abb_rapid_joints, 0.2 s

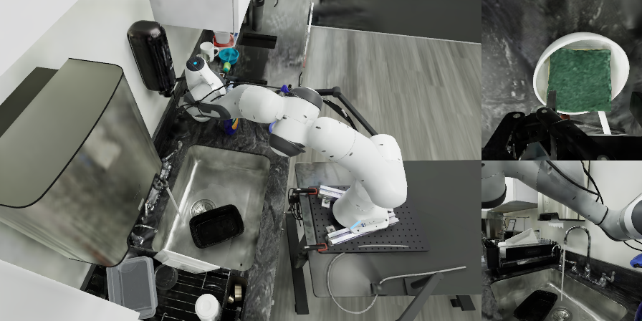R joints -11 59 -40 -68 26 133 59, 640 -524 97, 7 -34 -94, 96 -24 16, 76. Camera 469 470 1081, -1 -56 -83, -100 2 0
MoveAbsJ [-10.7,59.2,-40.2,-68.4,25.6,132.7,59.1], vmax, fine, tool0;
g_MoveTo 75.7;

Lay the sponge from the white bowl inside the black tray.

MoveAbsJ [-11.2,60.2,-40.1,-67.6,25.4,132.3,58.5], vmax, fine, tool0;
g_MoveTo 76.5;
